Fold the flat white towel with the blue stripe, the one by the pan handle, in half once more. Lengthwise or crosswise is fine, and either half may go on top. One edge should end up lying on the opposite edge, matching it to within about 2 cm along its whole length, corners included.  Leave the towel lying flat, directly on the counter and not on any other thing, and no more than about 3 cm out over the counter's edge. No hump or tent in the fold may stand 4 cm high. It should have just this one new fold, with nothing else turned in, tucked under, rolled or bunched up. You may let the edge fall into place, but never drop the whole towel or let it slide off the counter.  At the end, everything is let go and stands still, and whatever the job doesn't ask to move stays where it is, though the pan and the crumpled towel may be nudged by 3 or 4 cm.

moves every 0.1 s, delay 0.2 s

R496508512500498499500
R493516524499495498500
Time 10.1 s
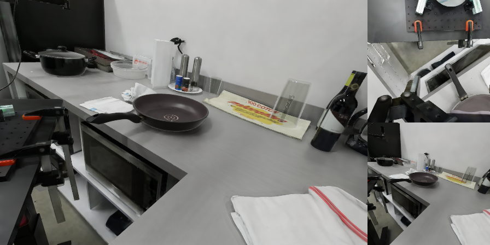C525 R442483339478597506465486593089e339405318

R493516526499495497500
R490519533500495496491
R489521537500496496491
R487523541501495495493
R489518533501497496500
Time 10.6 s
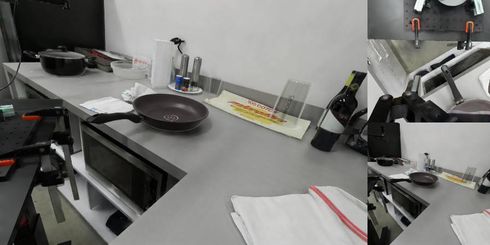C525 R440489347479598502458489590080e339405317

R489519533501497495495
R489520535501496495495
R487523540501495495495
R489518532500497496500
R489519532500497496495
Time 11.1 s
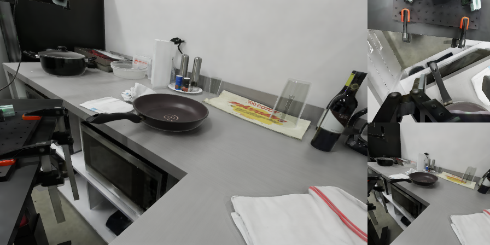C525 R436497359482598500450491586075e339405315

R489521534500496496495
R488524539501495495500
R490520532500497497500
R490521532500497497495
R491523534500497497495
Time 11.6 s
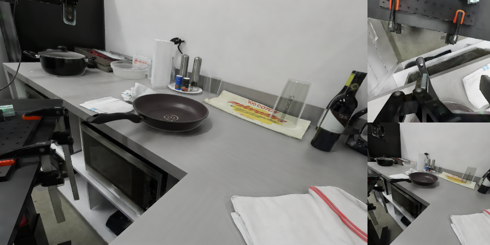C525 R432505371488599498443494582070e341405314

R490526539500495497500
R491522531500497498500
R490523532499497498495
R490524534500496498495
R489527539500495497500
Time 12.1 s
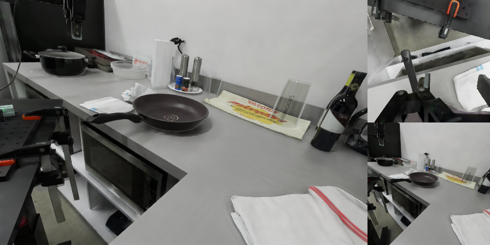C525 R429513382492600496438498578064e347401315

R490522531500497498500
R490524532499497498494
R490525534499496498494
R489528539500495498500
R490523533500497499500
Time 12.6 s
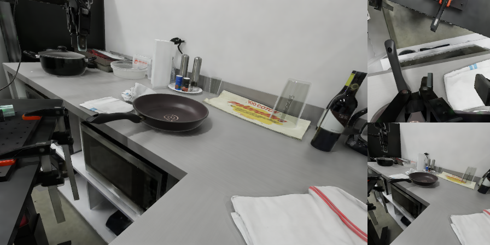C525 R426521393497600495432501573053e356397321

R490524534500497499496
R491524537499496499500
R490527542499495499500
R492522535499497499500
R492524535499496499500
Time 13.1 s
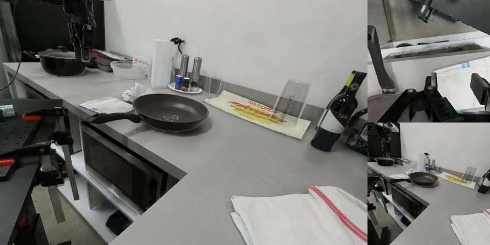C525 R421530404501600495426504568049e365394331

R493526536499495498500
R492530540498494497500
R494524533499496498500
R494526534499496499500
R496528535499496498500
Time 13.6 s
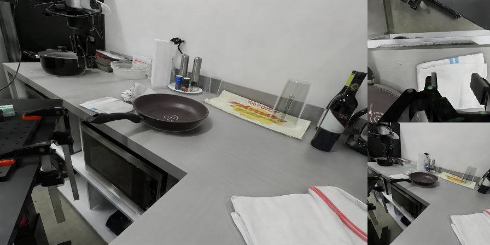C525 R417539415505600493421508561049e376393344

R496531539499495497500
R496526533499497499500
R494528535500497499500
R495530537500496499500
R494532540500495498500
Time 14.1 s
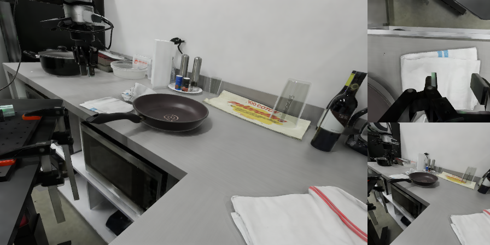C525 R414548425509599492417512555049e389396356

R494527533499497499500
R494527531499497499500
R497525528499497498500
R499522526499497497500
R499520523499498497500
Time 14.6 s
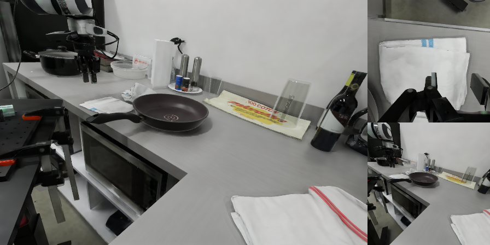C525 R411558435511599493414513549049e400402368

R501516519499498497500
R502513516499499497500
R503510513499499497500
R504509511499499497500
R504508510499499497500
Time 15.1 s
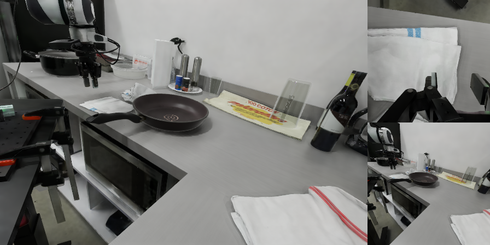C525 R409564441512599493412514546049e404407375

R504508510499500496500
R504507510499500496500
R505505508499500497500
R505503505498500497500
R507501503498501497500
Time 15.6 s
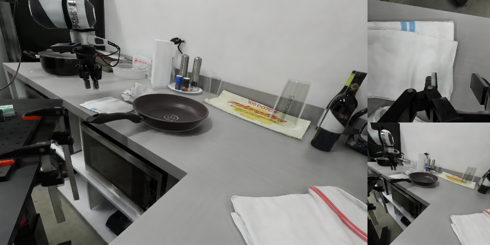C525 R408566444513599493412514545049e405410378

R507500502499500497500
R507500502499500497500
R506500501499500497500
R505500501499501497500
R503500501
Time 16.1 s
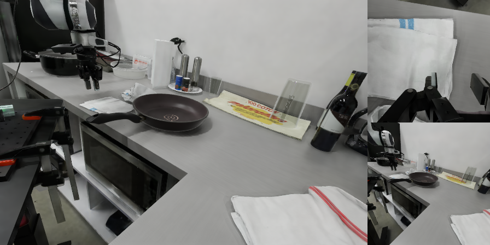C525 R409567444514599493412516544049e405411379

hold
hold
hold
hold
hold
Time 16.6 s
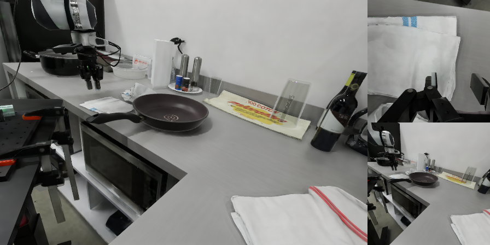C525 R409567445516598492413518545049e405411380

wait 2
R501511500
R502522501
R501529501
R499532503
R497527505
R496521506
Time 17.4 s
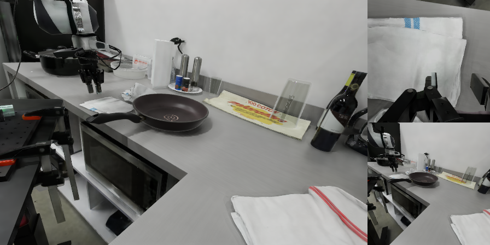C525 R411572443517598491413520545049e406414383

R497513506502500502460
R497506506502500502460
R497502506502500502460
R497500505503500502465
R497500504502500502475
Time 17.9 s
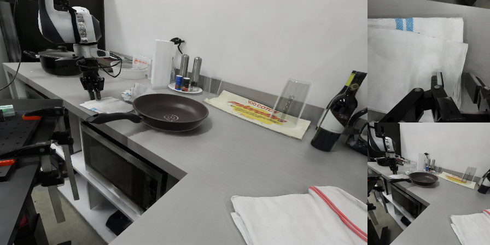C525 R411578444517598490413520545025e408418387

R496500503502500502486
R497500502502500502491
R497501501501500501491
R498501500501500501491
R499500499
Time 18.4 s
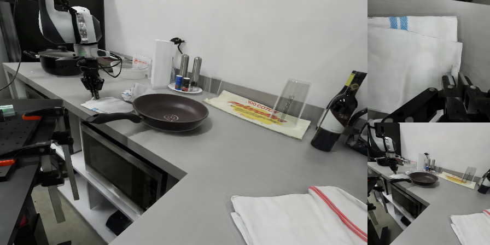C525 R410578445516598492413518545009e408418387

hold
R499500498
R499500498
R499493497
R499486496
R501475494
R502465492500499502491
R502468492
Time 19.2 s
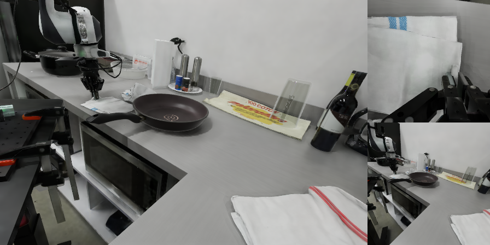C525 R410577445515599493413517545009e408417386

R503474491
R503483491
R501489492
R500492494
R500492495
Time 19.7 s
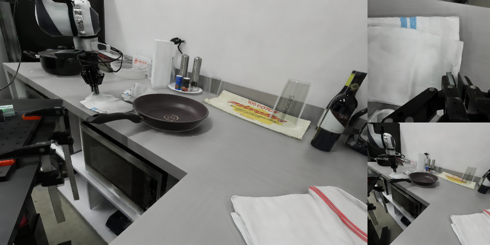C525 R411571445514599494412515545009e407413382

R501493496
R502494496
R502496497
R501498498
hold
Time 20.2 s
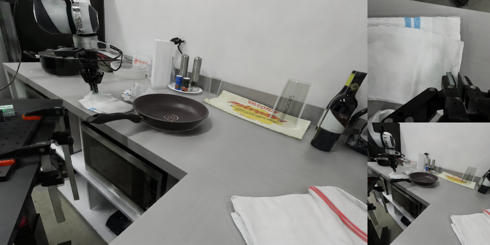C525 R410569443513599493412515545009e406412380

hold
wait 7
R498490502501500501491
R496479503502500502491
R500466499502499503491
R507455494503498504491
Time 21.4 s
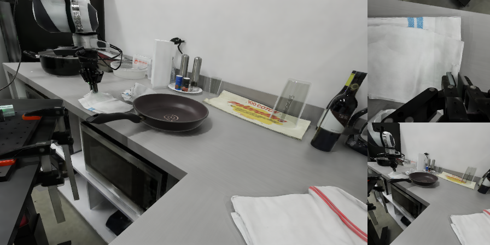C525 R410568444512599493412514545009e406410378

R519453486503497504491
R528455479504497504491
R536464474504497505491
R539473473505497506491
R540487474506497508491
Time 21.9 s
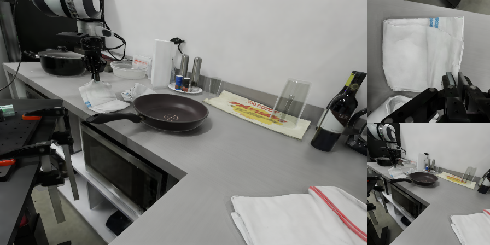C525 R415554441504600496410505544009e404404368

R540498477508497510491
R538510481509498512491
R537518484509498513491
R533526489509499512491
R531532494509500511491
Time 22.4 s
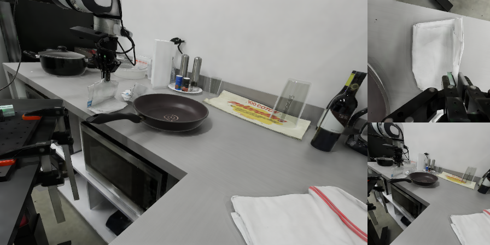C525 R430552430490599501410490542009e408402359

R528535500509500510491
R526536503508500508491
R525534505507501507491
R524532505506501505491
R520525507505501503491
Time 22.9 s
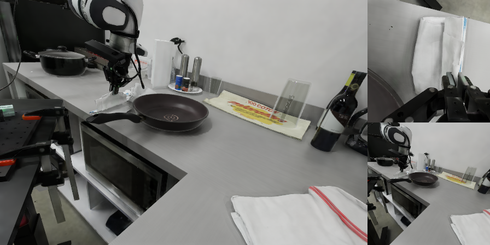C525 R439563424477597507411476540009e421408356

R518520507504501501491
R513516507503500500516
R509516506502500500516
R507515507502500500517
R507512507502500499508
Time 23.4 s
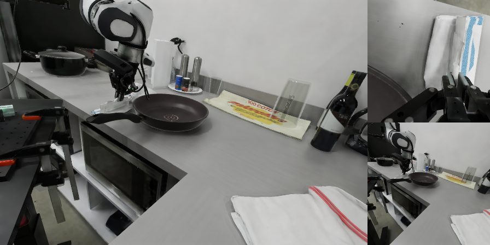C525 R443567423474596510413472540019e428412355

R509502507501500497500
R510495506501500496500
R508480505499500494500
R507467504498500493500
R504454503497500490524
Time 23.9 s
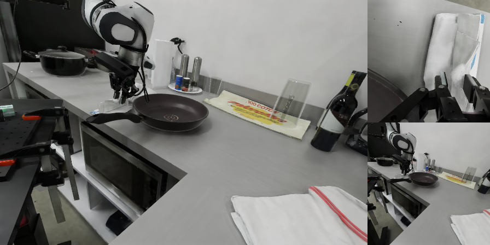C525 R443568424473596511413471540027e428413355

R501445499495500489524
R497446494494501489540
R496450491493502489536
R496465490494503491526
R497478490495503494516
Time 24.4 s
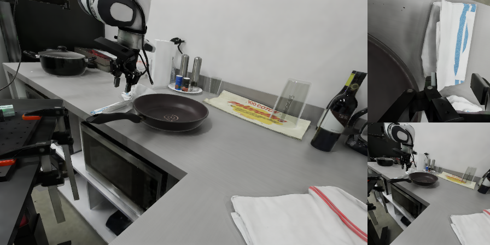C525 R445553428483598509409481538059e418405354

R497489491497503497506
R498495492498503499500
R498497494498503499500
R499497495
R500496496
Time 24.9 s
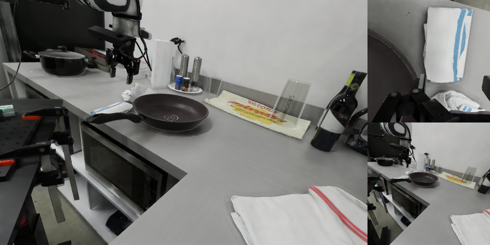C525 R444549426488599506409486539075e409401354

R500496497
R500497498
R500498499
hold
hold
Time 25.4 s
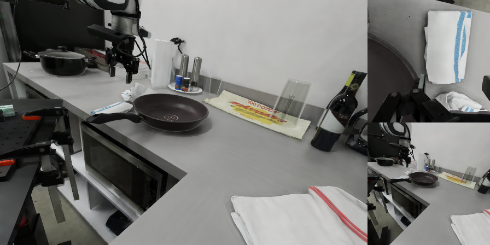C525 R444548425489599505410488541075e408400354

hold
hold
hold
hold
hold
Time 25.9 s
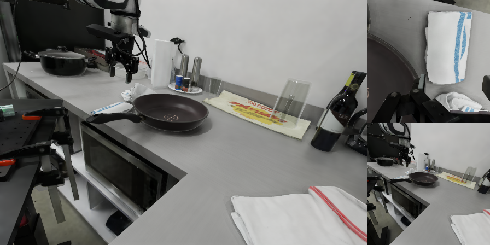C525 R444548425489599505410488541075e407400354

hold
hold
hold
hold
hold
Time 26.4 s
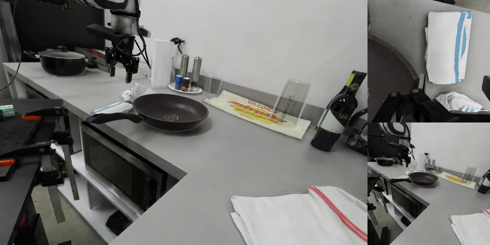C525 R444548425489599505410488541075e407400354

hold
hold
hold
hold
hold
